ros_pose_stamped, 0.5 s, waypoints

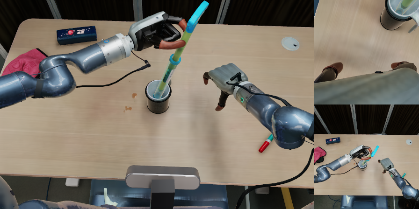R 418 -141 151, -11 30 -95, 94 33 0, 88, tips -7 77 136, -11 151 143, -20 84 86, -32 86 70, -46 89 58. L 425 -31 386, -42 -88 24, 90 -43 -1, 16, tips -1 99 111, 16 113 136, 21 81 89, 33 83 69, 50 84 62. Camera 0 9 853, 47 3 -88, 7 -100 0
right_pose: {position: {x: 0.4181, y: -0.1414, z: 0.1513}, orientation: {x: -0.571, y: -0.805, z: -0.095, w: 0.133}}
right_gripper: {position: 0.0884}
right_thumb: {thumb_x: -0.0075, thumb_y: 0.0766, thumb_z: 0.1364}
right_index: {index_x: -0.0111, index_y: 0.1508, index_z: 0.1430}
right_middle: {middle_x: -0.0196, middle_y: 0.0841, middle_z: 0.0863}
right_ring: {ring_x: -0.0322, ring_y: 0.0859, ring_z: 0.0704}
right_little: {little_x: -0.0465, little_y: 0.0891, little_z: 0.0581}
left_pose: {position: {x: 0.4250, y: -0.0310, z: 0.3855}, orientation: {x: 0.521, y: 0.332, z: -0.666, w: 0.418}}
left_gripper: {position: 0.0162}
left_thumb: {thumb_x: -0.0009, thumb_y: 0.0987, thumb_z: 0.1113}
left_index: {index_x: 0.0159, index_y: 0.1130, index_z: 0.1364}
left_middle: {middle_x: 0.0215, middle_y: 0.0812, middle_z: 0.0894}
left_ring: {ring_x: 0.0331, ring_y: 0.0832, ring_z: 0.0694}
left_little: {little_x: 0.0501, little_y: 0.0838, little_z: 0.0623}

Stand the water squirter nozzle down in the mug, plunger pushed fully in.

right_pose: {position: {x: 0.4182, y: -0.1417, z: 0.1510}, orientation: {x: -0.571, y: -0.805, z: -0.095, w: 0.133}}
right_gripper: {position: 0.0940}
right_thumb: {thumb_x: -0.0075, thumb_y: 0.0772, thumb_z: 0.1360}
right_index: {index_x: -0.0112, index_y: 0.1505, index_z: 0.1431}
left_pose: {position: {x: 0.4305, y: -0.0188, z: 0.3228}, orientation: {x: 0.520, y: 0.335, z: -0.666, w: 0.417}}
left_gripper: {position: 0.0000}
left_thumb: {thumb_x: -0.0008, thumb_y: 0.0986, thumb_z: 0.1114}
left_index: {index_x: 0.0158, index_y: 0.1124, index_z: 0.1362}
